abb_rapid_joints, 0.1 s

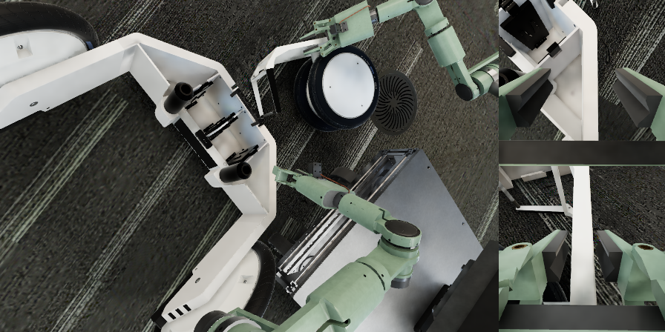R joints 123 -68 -82 -48 70 76 -80, 602 -317 132, 28 66 -69, 91 -41 -1, 29. L joints 4 87 9 -106 -61 79 -72, 378 46 243, 29 -6 -95, -75 -64 -19, 61. Camera 624 264 873, -24 -22 -94, -62 -71 33
T_ROB_R: MoveAbsJ [123.3,-67.8,-82.3,-47.8,69.8,75.8,-80.0], vmax, fine, tool0;
T_ROB_R: g_MoveTo 28.9;
T_ROB_L: MoveAbsJ [3.9,87.1,9.4,-105.7,-61.4,78.7,-72.1], vmax, fine, tool0;
T_ROB_L: g_MoveTo 61.1;

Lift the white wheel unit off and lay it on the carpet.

T_ROB_R: MoveAbsJ [123.2,-67.6,-82.2,-49.1,69.5,76.3,-79.0], vmax, fine, tool0;
T_ROB_R: g_MoveTo 30.1;
T_ROB_L: g_MoveTo 62.1;
